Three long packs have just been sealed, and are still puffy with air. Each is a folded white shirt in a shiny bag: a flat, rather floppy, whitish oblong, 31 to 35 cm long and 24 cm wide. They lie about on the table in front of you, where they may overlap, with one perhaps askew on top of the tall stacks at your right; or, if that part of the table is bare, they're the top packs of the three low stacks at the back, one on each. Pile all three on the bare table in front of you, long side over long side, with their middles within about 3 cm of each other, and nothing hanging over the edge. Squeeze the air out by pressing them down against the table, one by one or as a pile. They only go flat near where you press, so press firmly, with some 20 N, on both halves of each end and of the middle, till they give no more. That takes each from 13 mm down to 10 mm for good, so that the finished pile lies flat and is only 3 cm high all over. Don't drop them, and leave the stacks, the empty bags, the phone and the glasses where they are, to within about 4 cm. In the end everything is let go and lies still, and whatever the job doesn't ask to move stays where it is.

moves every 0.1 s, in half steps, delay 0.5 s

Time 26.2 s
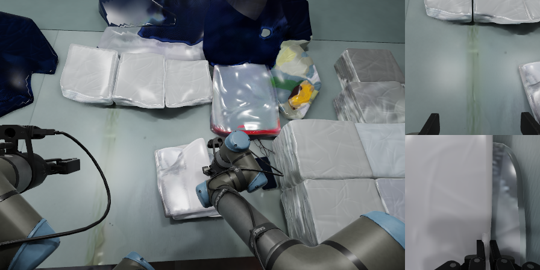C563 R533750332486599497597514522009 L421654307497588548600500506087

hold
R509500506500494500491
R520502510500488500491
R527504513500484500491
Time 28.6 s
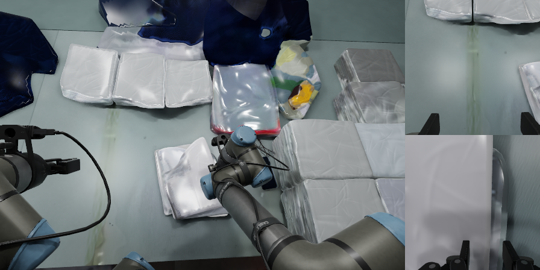C563 R539749334487599495593514534040 L421654307497588548600500506087

R500488500
R500476500
R500466500
R500464500
R500474500
R500486500
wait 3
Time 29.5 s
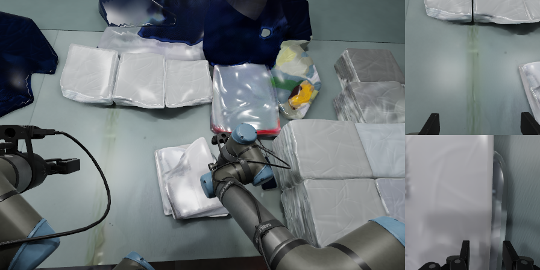C563 R539745334487599494593514534040 L421654307497588548600500506087

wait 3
R511502496502502500471
R521506492500504500471
R531508490500506500472
R533508490500506500487
R532508488
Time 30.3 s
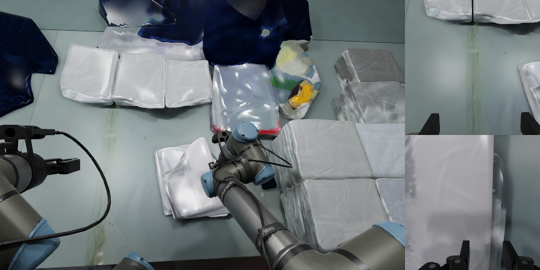C563 R539742334487599495593514534040 L421654307497588548600500506087

R532508488500504500500
R530508488
R521504492
R513512495500502502489
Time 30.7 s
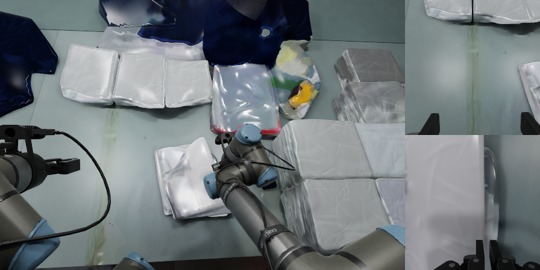C563 R542743333487599495594514532011 L421654307497588548600500506087

R510522498500504502489
R513532495500504500490
R513534493
R513534493
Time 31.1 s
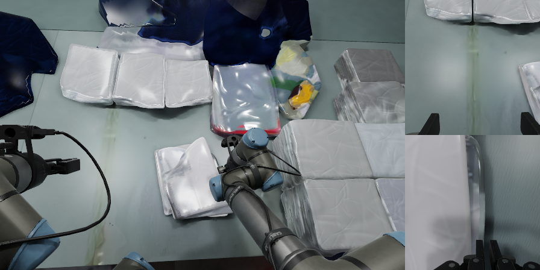C563 R548745331487599496594513530011 L421654307497588548600500506087

R515534493
R511526496
R501526496
R491526496
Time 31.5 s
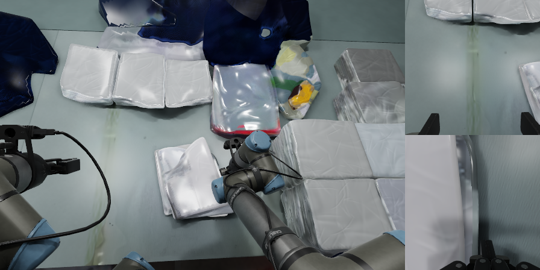C563 R550748331487599496595514528000 L421654307497588548600500506087

R489526494
R484514493
R480506494
R476502492
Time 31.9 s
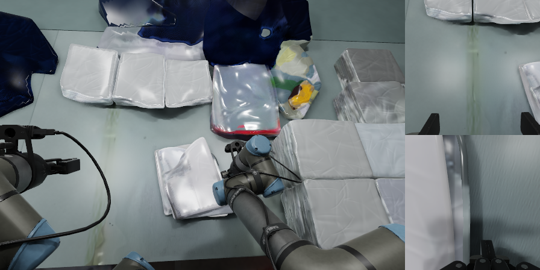C563 R552753330487599496595514528000 L421654307497588548600500506087

R476502492
R478500492
R476500492
R476500492
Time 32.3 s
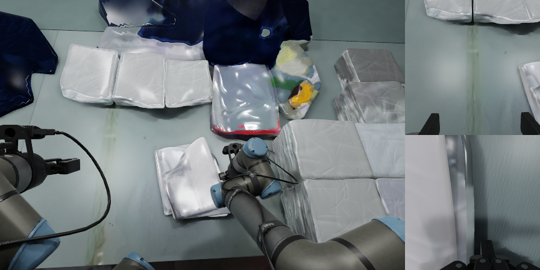C563 R549756329487599496595514528000 L421654307497588548600500506087

R476500492
R489488496
R500476500
R509468502
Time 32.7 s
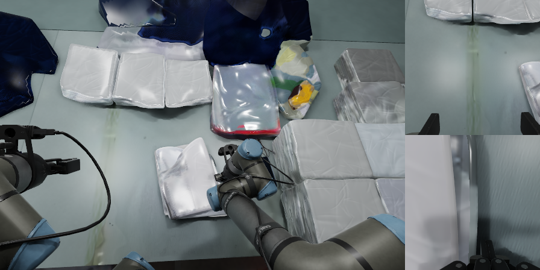C563 R545757328487599496595513528000 L421654307497588548600500506087

R509468504
R509472502
R505472503
R502470502
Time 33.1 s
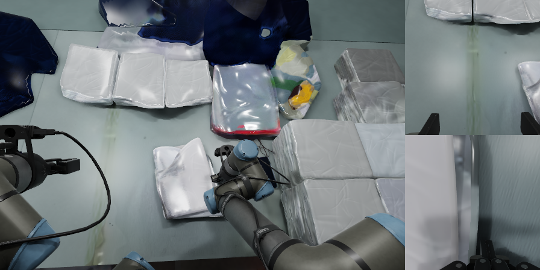C563 R542756327487599496595513528000 L421654307497588548600500506087

R500466502
R500466500
R500468500
R500480500
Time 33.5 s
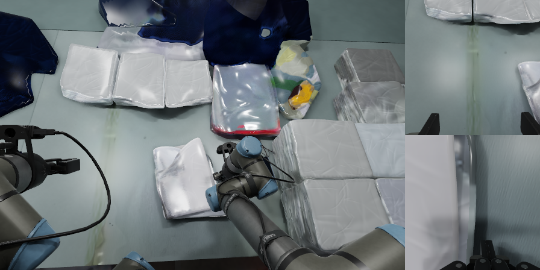C563 R544750327487599496595513528000 L421654307497588548600500506087

R500492500
hold
hold
R495500507501498504500
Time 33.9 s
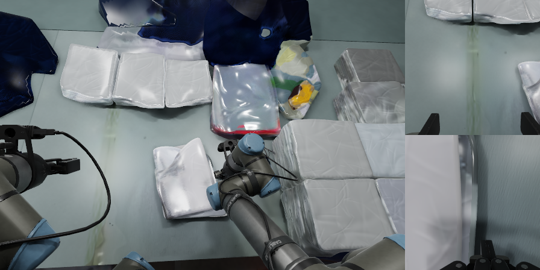C563 R544745327487599496595513528000 L421654307497588548600500506087

R480502522506490511500
R458504545514478520500
R437504563523466526500
R423500576533456532500
R416496583539448535500
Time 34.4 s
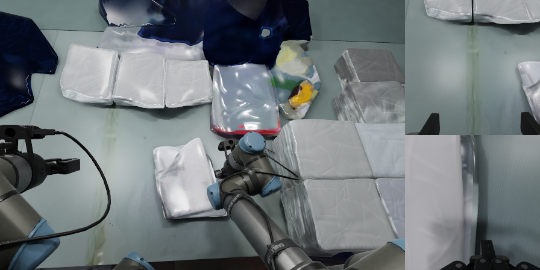C563 R544743327487599496595514528000 L421654307497588548600500506087

R414490584548444536500
R417486579551442533500
R425482567553444531500
R436480557552448527500
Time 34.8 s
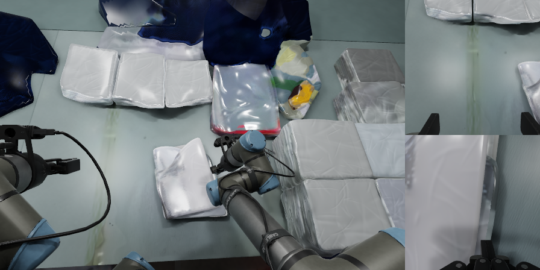C563 R535743335475597503587522544000 L421654307497588548600500506087

R449480544547458521500
R463484530538468515500
R479490516524480508500
R491496508511490504500
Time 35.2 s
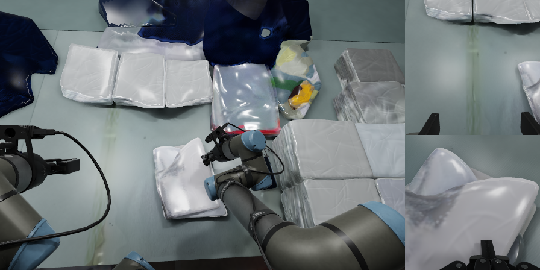C563 R520741350451585517561520577000 L421654307497588548600500506087

hold
hold
hold
hold
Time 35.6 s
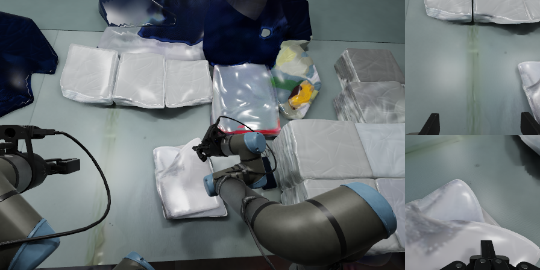C563 R511738357435572525538503592000 L421654307497588548600500506087

R500512500
R500520500
R500526500
R502524498
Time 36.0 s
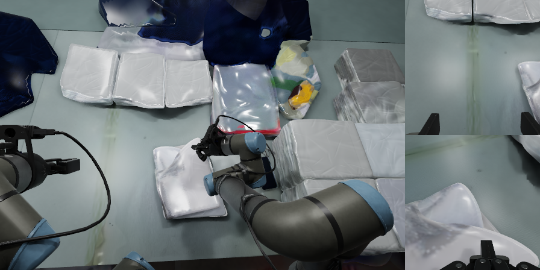C563 R511737358434571525535500594000 L421654307497588548600500506087

R502522498
R502520498
R500518500
R500516498
R500514498
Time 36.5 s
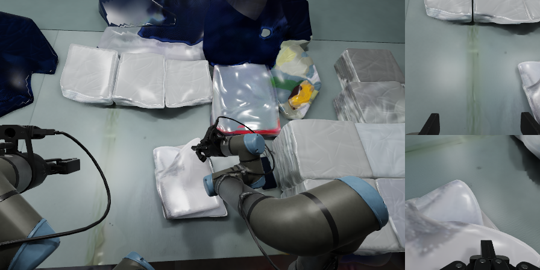C563 R511740358434571525535500594000 L421654307497588548600500506087

R502512498
R502512500
R500512498
R500510498
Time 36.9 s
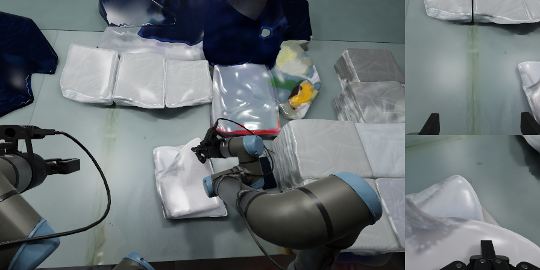C563 R511743358434571525535500594000 L421654307497588548600500506087

R500508498
R500508498
R500508500
R500508498
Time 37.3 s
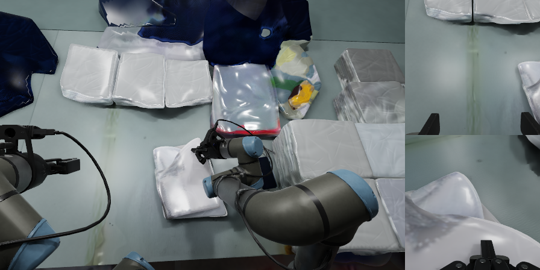C563 R511745358434571525535500594000 L421654307497588548600500506087

R500508498
R500506500
R500508500
R500506500
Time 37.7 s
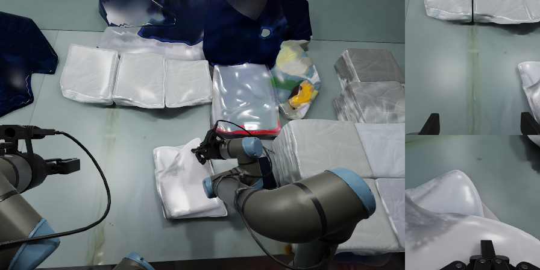C563 R511747358434571525535500594000 L421654307497588548600500506087

R500506500
R500506498
R500506498
R500506498
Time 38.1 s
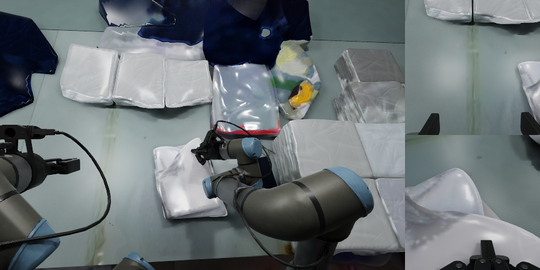C563 R511748358434571525535500594000 L421654307497588548600500506087

R500506500
R500506500
hold
hold
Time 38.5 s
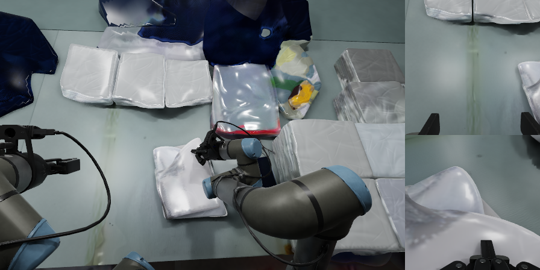C563 R511749358434571525535500594000 L421654307497588548600500506087

hold
hold
hold
R500504498
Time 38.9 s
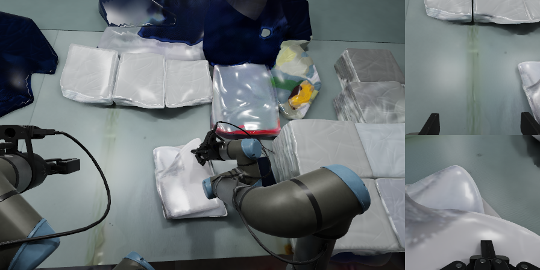C563 R511750358434571525535500594000 L421654307497588548600500506087

R500504498
R500504498
hold
hold
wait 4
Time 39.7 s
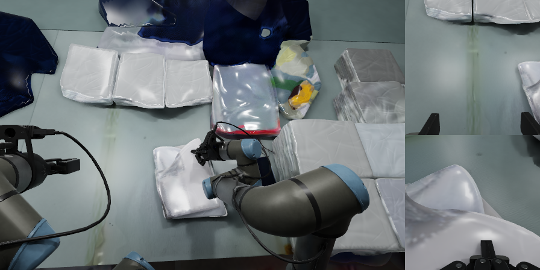C563 R511750358434570525535500594000 L421654307497588548600500506087

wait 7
R500504498
R500504498
R500504498
R502504498
R500504498
hold
hold
hold
R502504498
R502504498
R500506498
R500504498
R500504498
hold
hold
hold
R500504498
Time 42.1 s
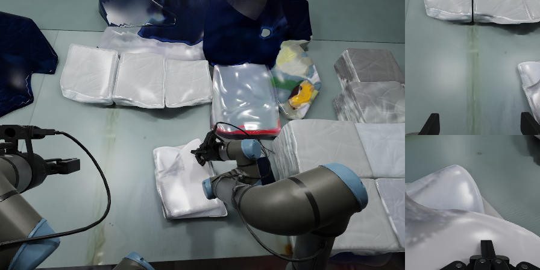C563 R511751358434570525535500594000 L421654307497588548600500506087

R500504498
R500504498
R500504498
R500504498
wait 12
R502504498
R502504498
R502506498
R500506498
R500506498
R502504498
R502504498
R502504498
R502504498
R502504498
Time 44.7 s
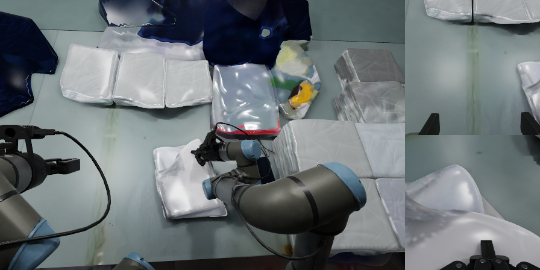C563 R511751358433570525535500594000 L421654307497588548600500506087

R502504498
R502504498
R502504498
R502504498
R502504498
R502504498
R502504498
R495496495
R488488490
R481478485
R479472488
R479470488
R484476491
R479486488
R477494486
R470496483
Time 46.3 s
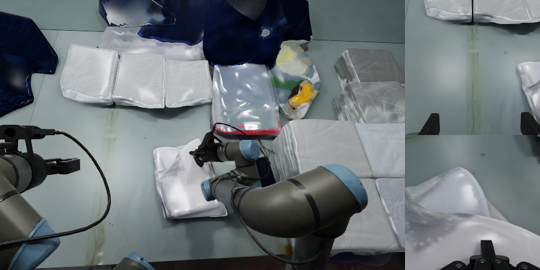C563 R509750357434571525535501594000 L421654307497588548600500506087

R473494485
R473494485
R475496486
R477496488
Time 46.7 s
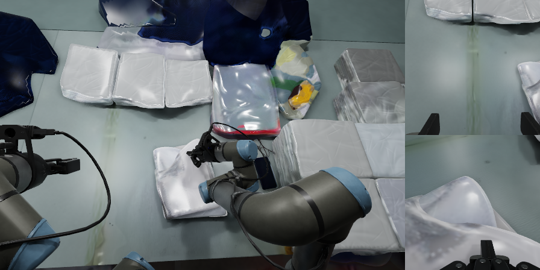C563 R505747354434571525535501594000 L421654307497588548600500506087

R482496491
R484500491
R486502492
R486506492
